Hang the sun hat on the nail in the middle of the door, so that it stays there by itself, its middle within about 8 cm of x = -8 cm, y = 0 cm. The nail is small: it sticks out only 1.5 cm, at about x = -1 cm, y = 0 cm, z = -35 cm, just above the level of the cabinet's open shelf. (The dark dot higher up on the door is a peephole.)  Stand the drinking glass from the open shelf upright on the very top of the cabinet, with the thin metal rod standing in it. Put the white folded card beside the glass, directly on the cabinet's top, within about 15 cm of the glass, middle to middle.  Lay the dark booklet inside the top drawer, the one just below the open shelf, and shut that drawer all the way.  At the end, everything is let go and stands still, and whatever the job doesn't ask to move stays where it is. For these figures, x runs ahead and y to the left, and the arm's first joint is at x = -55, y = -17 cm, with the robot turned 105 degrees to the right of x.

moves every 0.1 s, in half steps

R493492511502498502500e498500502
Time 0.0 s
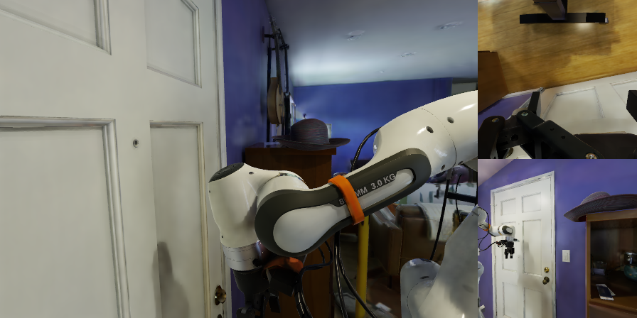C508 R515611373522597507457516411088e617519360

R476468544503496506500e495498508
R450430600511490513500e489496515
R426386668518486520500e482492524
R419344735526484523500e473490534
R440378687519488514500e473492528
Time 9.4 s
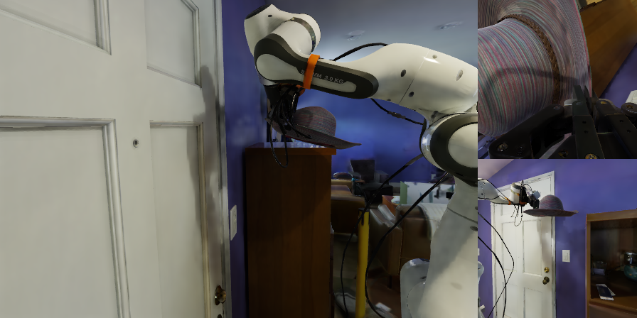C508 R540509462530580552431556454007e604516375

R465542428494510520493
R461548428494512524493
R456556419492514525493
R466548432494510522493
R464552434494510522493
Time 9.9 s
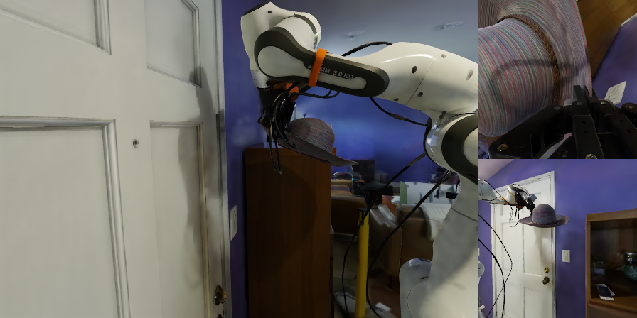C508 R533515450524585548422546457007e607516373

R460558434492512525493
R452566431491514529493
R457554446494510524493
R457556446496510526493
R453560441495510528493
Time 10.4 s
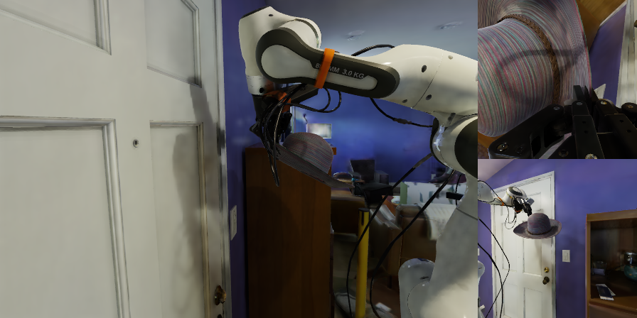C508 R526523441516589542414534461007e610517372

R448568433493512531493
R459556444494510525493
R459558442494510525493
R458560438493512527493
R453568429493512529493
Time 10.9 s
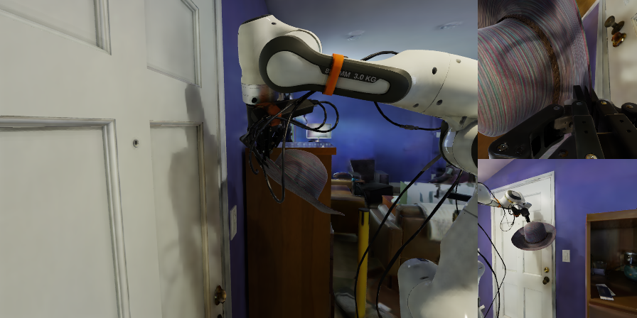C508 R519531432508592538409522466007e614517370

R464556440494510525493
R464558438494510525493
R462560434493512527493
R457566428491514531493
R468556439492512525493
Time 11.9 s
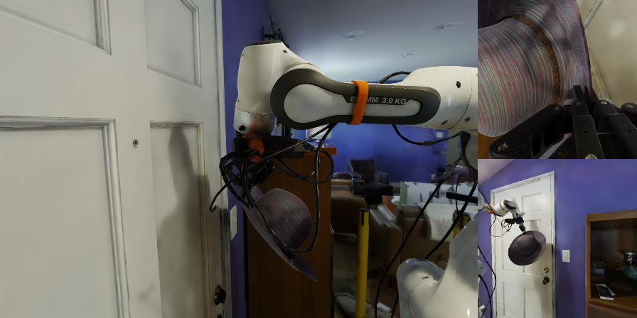C508 R504549411488594533403496477007e624520366

R470558433489512527493
R467564424489514529493
R476554437492512523493
R476556435492512523493
R472558433489514527493
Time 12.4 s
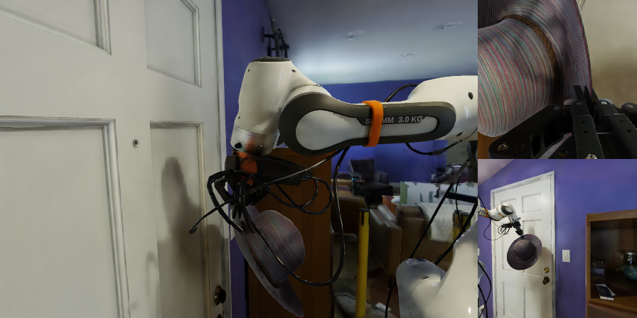C508 R497559400478593531403482483007e629522364

R467562426487516529493
R476552441490514525493
R476554439490514525493
R474556437489514527493
R469560429487514529493
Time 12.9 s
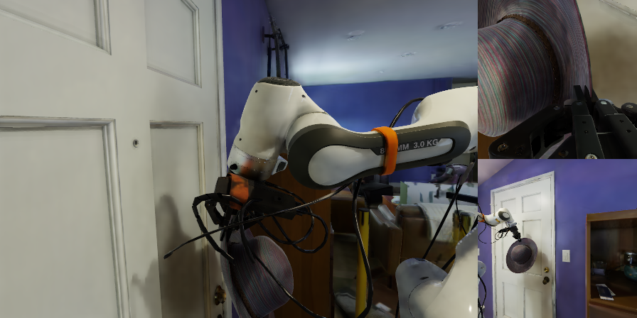C508 R491568389467590529405469489007e631523362

R478552442490512523493
R478552442488514523493
R476552439488516525493
R470558433487516529493
R477548446488514523493
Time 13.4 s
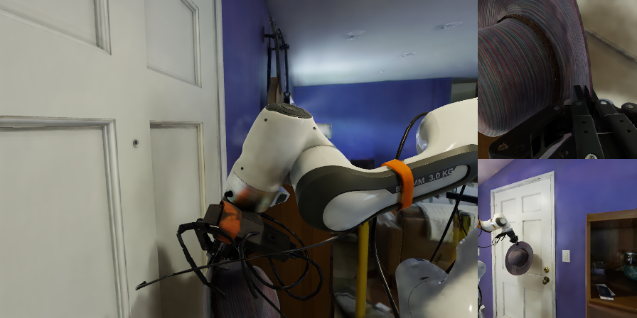C508 R485577377458586528410457496007e632524360

R477550446488514523493
R473550445488516525493
R468556439487518529493
R474550453488516523493
R472552457488516521493
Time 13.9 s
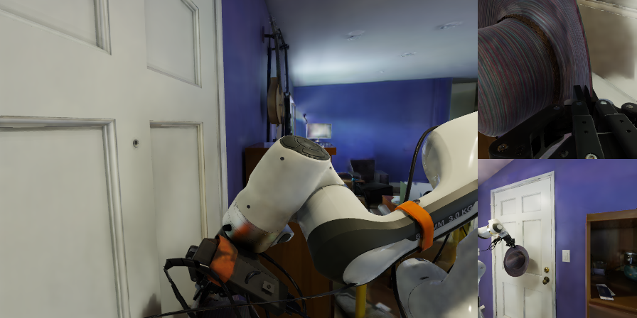C508 R480586365449582527416446503007e631524357

R466552457488516523493
R459556448487518527493
R469546465490514519493
R462542474492514517493
R452536481492514519493
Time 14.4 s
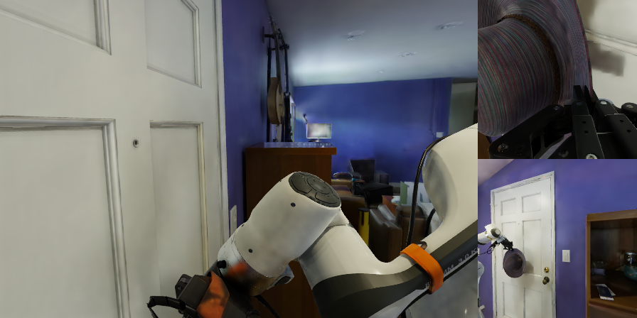C508 R475595355442577526422438510007e627524352

R438528492492512517493
R433524504495510512493
R447514511495508508493
R447506513493506505493
R449504509493506505493
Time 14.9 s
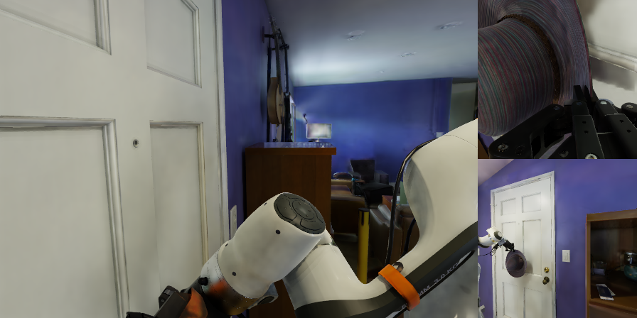C508 R468599355440575527425435512007e619522349

R455502508495506506493
R465508505495504506493
R474512503495504506493
R482516504495504506493
R485516505495506506493
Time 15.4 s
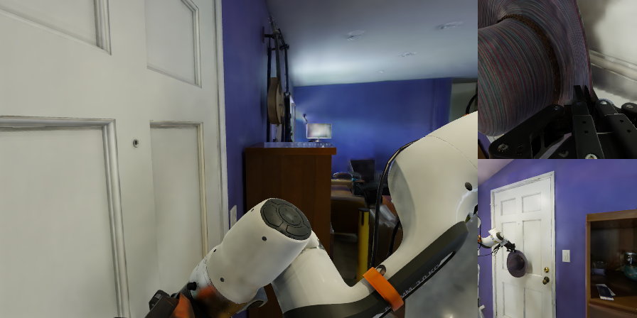C508 R464601355440575527425435512007e613521349

R487516505495506506493
R489518507495506506493
R489514507495504506493
R491510507495504506493
R493506509495504506493
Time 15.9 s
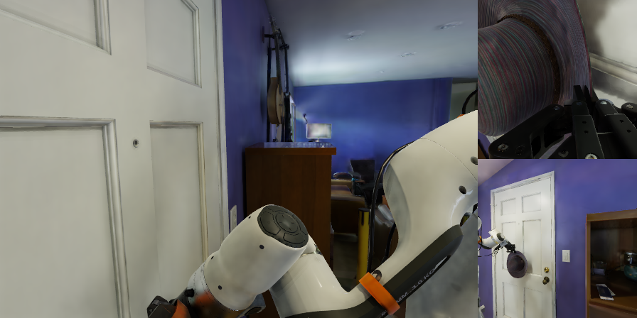C508 R463603355440575527425435513007e611521349

R493504509495506506493
R495504510495506506493
R495504510495506506493
R495504508497504506493
R499506506
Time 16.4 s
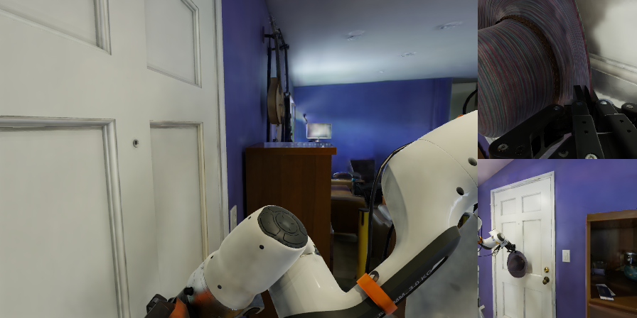C508 R462603355439574527426434515007e611521348

R502506504
R502506504
R502506504
R502506504
R502506504
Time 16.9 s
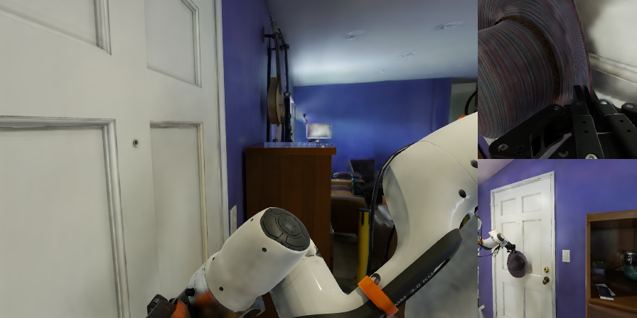C508 R462603355438574527427433515007e611521348

R502506504
R502506504
R502506504
R502506504
R502504504
R504504504
R504502504500500498519
R504502504500500498519
R504502504500500498518
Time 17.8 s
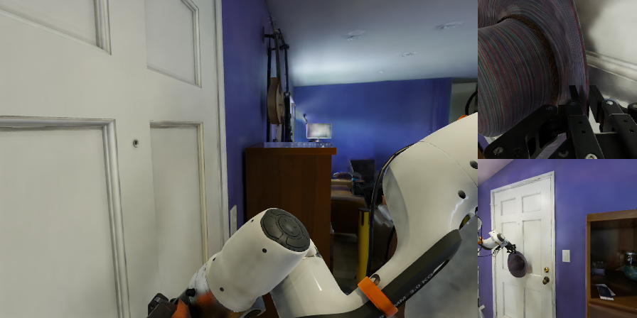C508 R462604356438574527427433515021e611521348

R502498500500500498509
R517478490
R536458483
R563440490
R588430500
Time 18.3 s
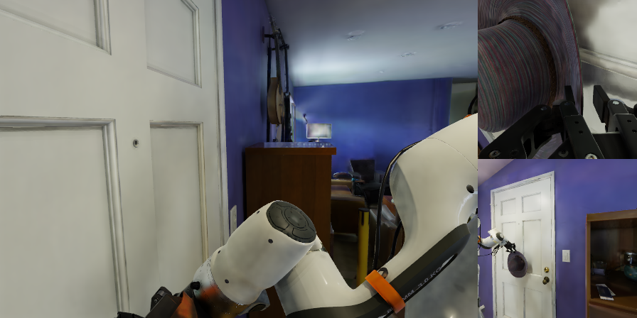C508 R465600355438574526427433516026e616522349

R605428514
R613432521
R591452517
R565474510
R542492504
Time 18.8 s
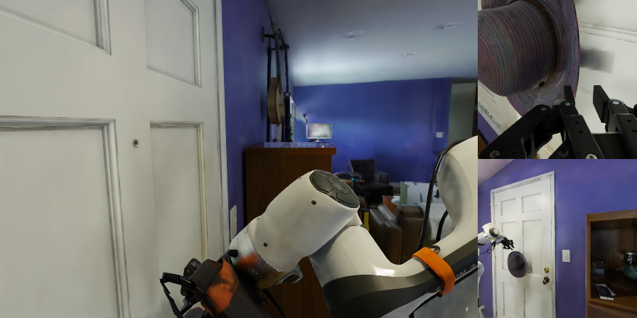C508 R477589358437572528429431515026e633527351

R526502501499498494500
R520504498497498494500
R517504496497498494500
R515500493499498494500
R511498495
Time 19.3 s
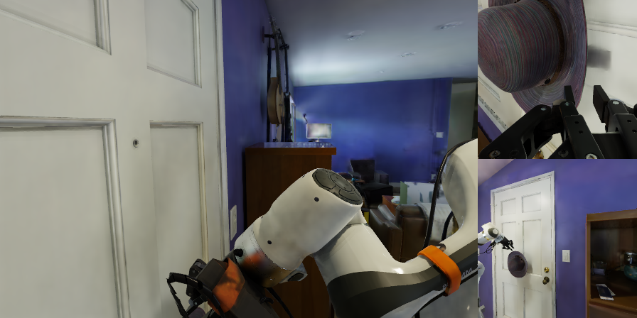C508 R480590358438574527427433515026e635527351

R506496497
R502496498
hold
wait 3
R495502508498502500500e496498500
R494504525496506498500e488496495
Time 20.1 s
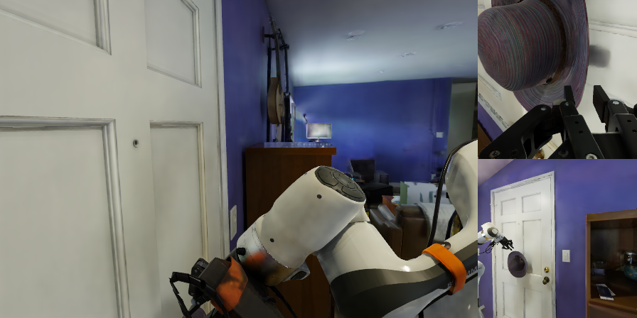C508 R481590358439574527427434516026e636528351

R488508557492514495500e475492490
R483512595489524493500e460486482
R479516633483534490500e442480478
R480520665479542488500e424474479
R486522691473548487500e407470483
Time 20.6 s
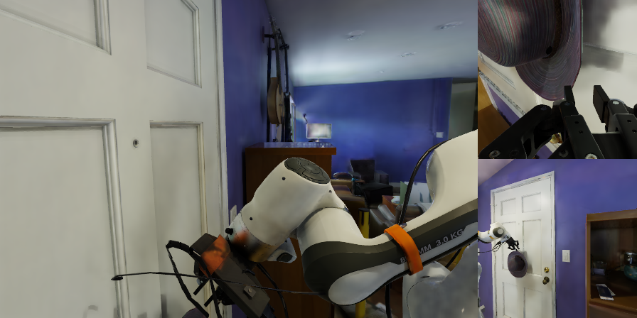C508 R481592379448580531429440535026e630526348

R495524715467554489500e394466492
R512528734463560490500e385464503
R532530750459564492500e380464517
R555530761456566496500e378464532
R579530765454568502500e381466549
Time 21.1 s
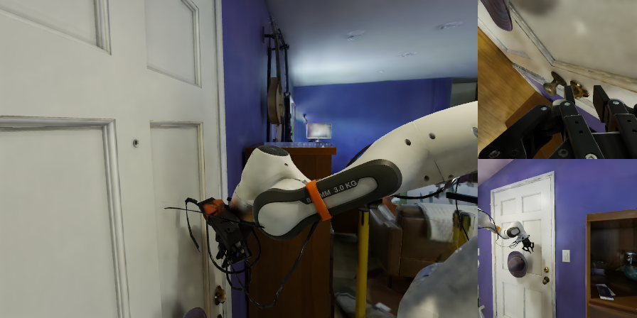C508 R487597420463588528445455570026e615522346

R605528765451572507500e389470564
R575520684465550507500e420478557
R593518682467550511500e429480566
R617518684464556519500e439484574
R665518711461566524500e444486585
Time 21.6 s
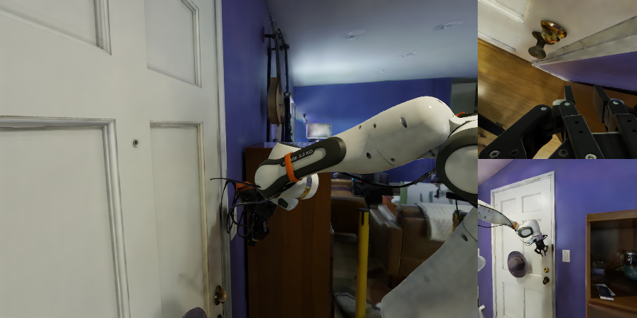C508 R511602464465592518485476596026e599518356

R631512663472550519500e459488572
R649514661474550522500e468490583
R666512655475554528500e479492588
R707510663477562534500e489494593
R661508622484546525500e495496576
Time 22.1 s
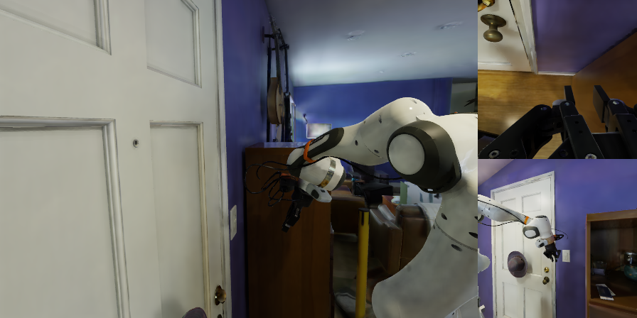C508 R545604493456588518523492597026e594516368

R674508613485546527500e506498579
R681506602487548529500e515500576
R711502601491554533500e523502577
R732502591493554533500e533504574
R724504574497550530500e537504570
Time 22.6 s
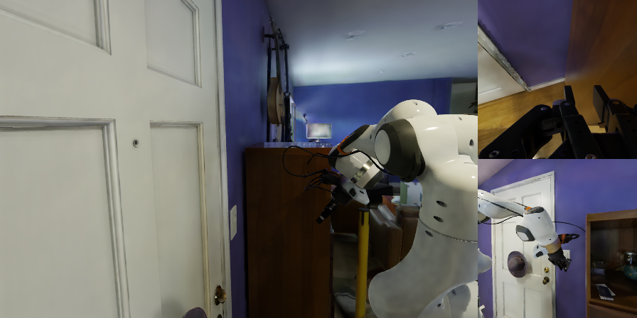C508 R583604510447579530553503585026e597516379

R697506557498542526500e538506560
R663506542498536522500e535506550
R624504530498528518500e530506541
R584504522499520512500e523504530
R547506515497512506500e516504522
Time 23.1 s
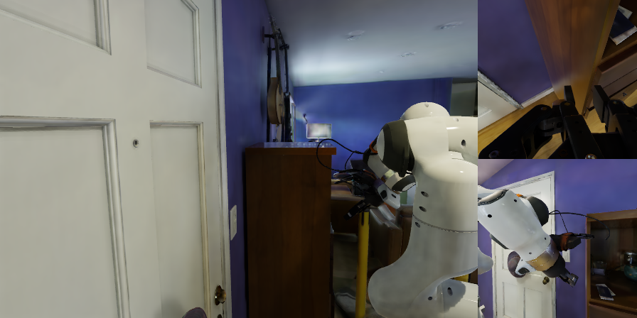C508 R609603516445572542567509574026e602517385

R523508510496506504500
R511508507
R509508507
R511510507
R512510505
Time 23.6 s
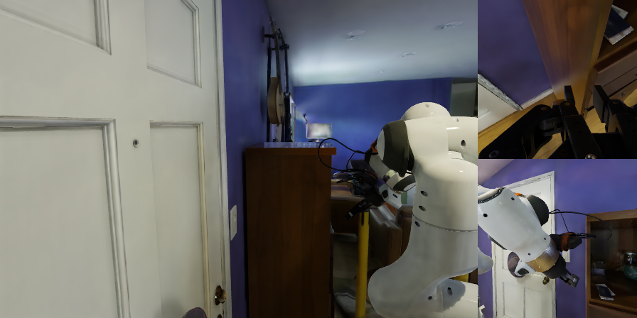C508 R611603517444571542568509573026e602517386

R512510505
R510506503
R508504503
R504500498
hold
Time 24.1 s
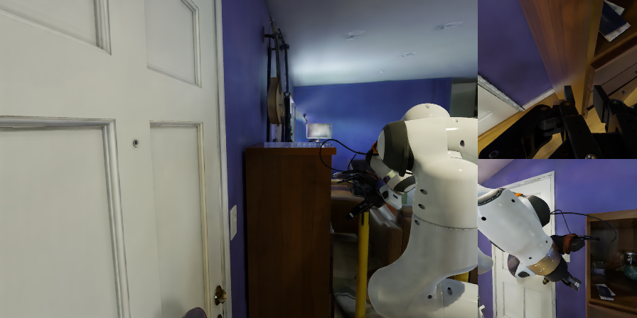C508 R612604518444571542569512572026e603517387

R500498496
R500500496
R501500494
R501500494
R500500496
hold
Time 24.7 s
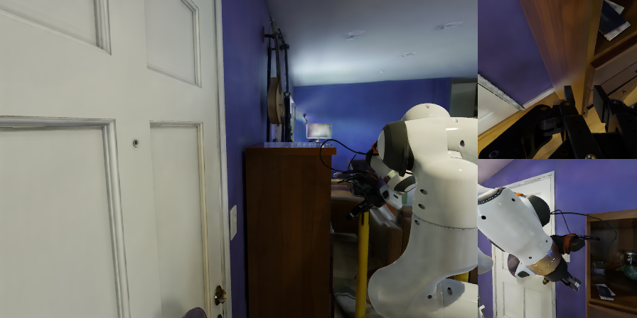C508 R612604518444572542569512572026e603517387

hold
hold
R502514524503494494508
R505528549505488490508
R505530555505488490506
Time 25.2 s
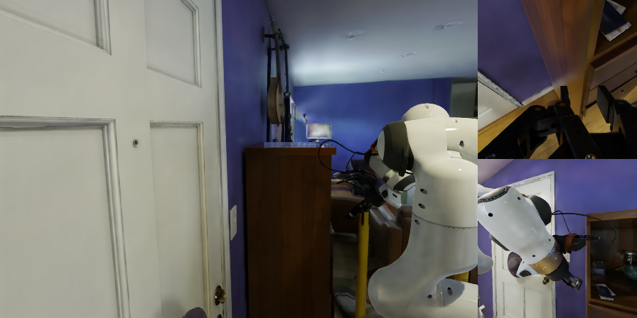C508 R612605519445573540567510573034e604518389

R511544575507484487500
R515554590510482485500
R518562602510478483500
R513554590509482487500
R513554594510482485500
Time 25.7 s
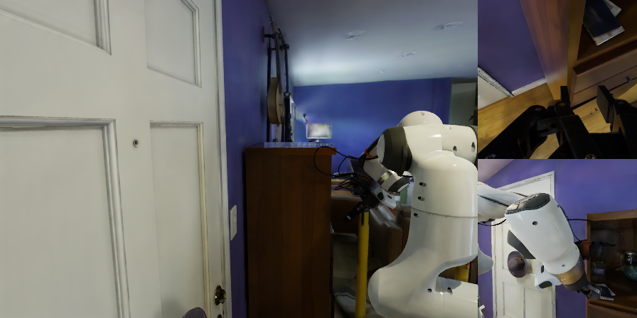C508 R614612530446576536559504580034e610521401

R515556598512482483500
R514558606512478481500
R509548591511482485500
R509552595511482485500
R510556599511480485500
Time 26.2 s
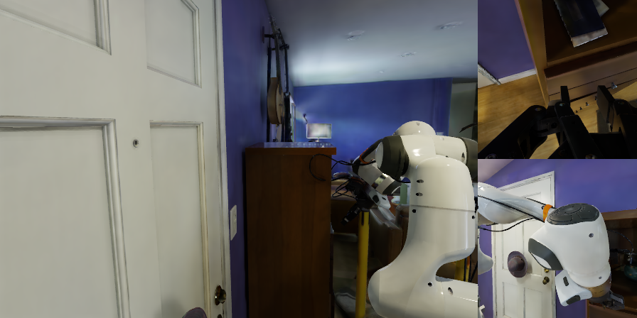C508 R616619542449580532550497586034e615528413

R512560608512478483500
R507552593511482487500
R507556595511482485500
R509558599511480485500
R510560607512478483500
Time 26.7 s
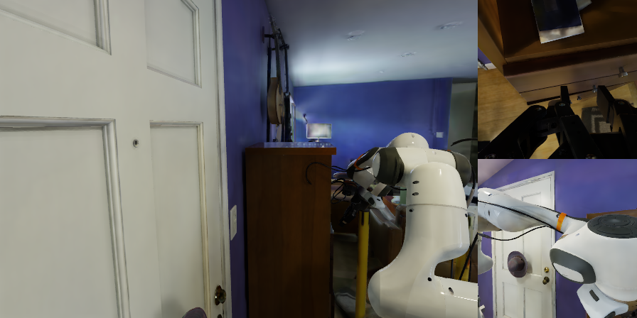C508 R618626555453583530540490591034e619537425

R505552591511482485500
R503558591509480487500
R503562593510478485500
R503562593510478485500
R496568584507480487500
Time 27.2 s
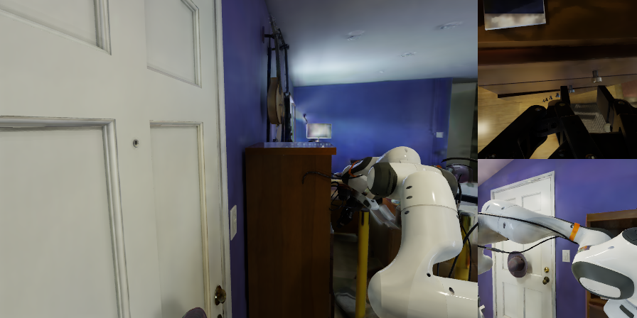C508 R620633569457585529530483594034e621550436

R489572575505482490500
R482576563505484492500
R479576552505488494500
R480558538504490496500
R485540527504492496500
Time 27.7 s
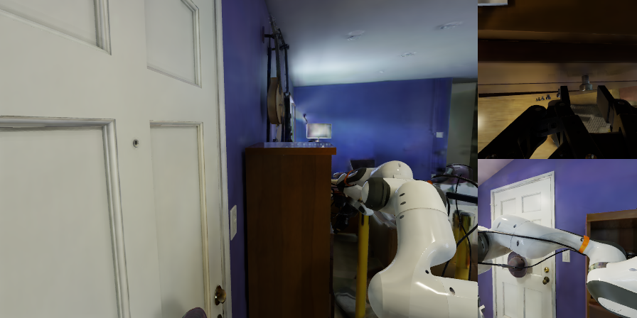C508 R619643577458586528526482595034e621562444

R488524519504492496500
R491516513502492496500
R489514511502494496500
R489516509502494496500
R487518507502494496466
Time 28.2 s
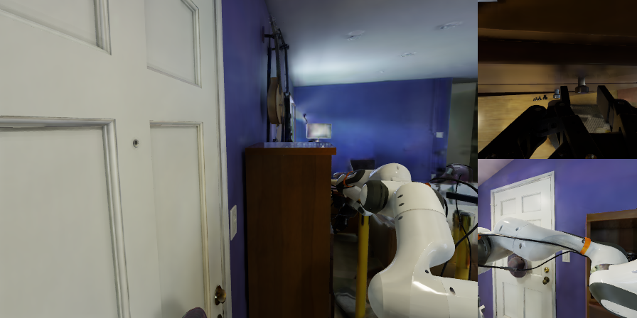C508 R619644578458586528524481595034e620564445

R491514505502496498466
R496508504502498500470
R502502504502500500479
R500502500500500500485
R500502500500500500485
R531502493500500502485
R560502486
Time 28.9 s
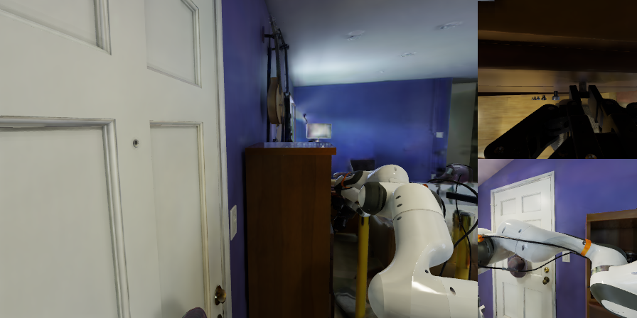C508 R618646579459587528522480595015e620565446

R562502486
R582502480
R592502479
R588502478
R595502477
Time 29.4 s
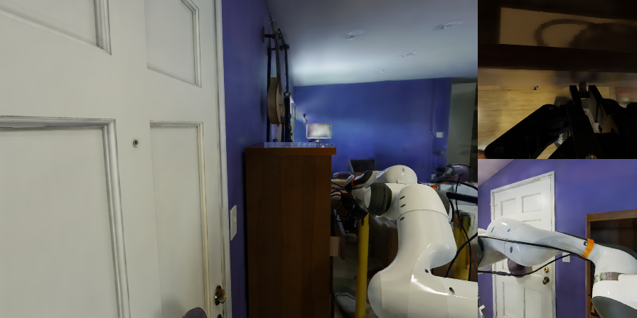C508 R630646576459587528522480595015e624566445

R597502477
R588502478
R590502479
R586502478
R582502480
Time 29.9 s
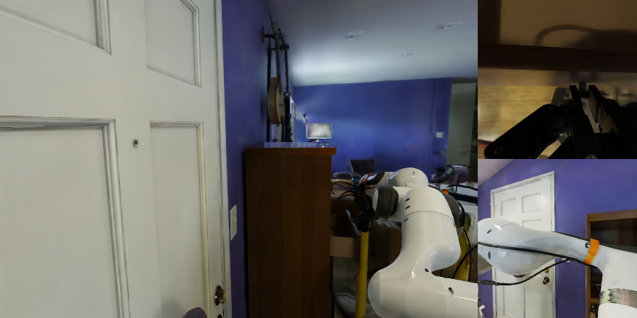C508 R645646573459587528522480595015e630569444

R566502484
R556502485
R547502488
R541502490
R539502490
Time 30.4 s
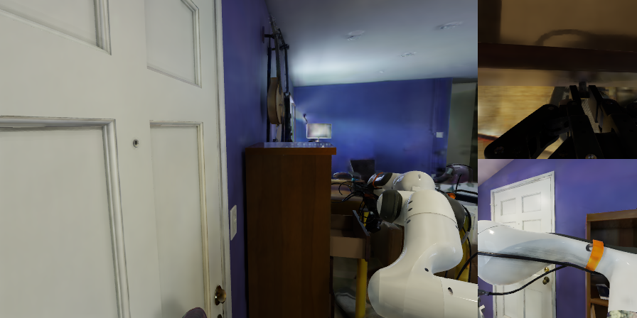C508 R654646570458587528522480595015e634572443

R535502491
R535502491
R533502491
R535502491
R533502491
